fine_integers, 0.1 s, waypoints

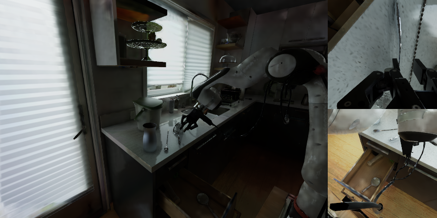R 650 -19 69, 33 48 -81, 47 66 58, 29. Camera 56 608 466, 76 -58 -28, -60 -80 2
65041,-1888,6942,8506,26954,8692,2945

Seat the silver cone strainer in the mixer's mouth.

65863,-800,5023,8522,26999,8561,2914
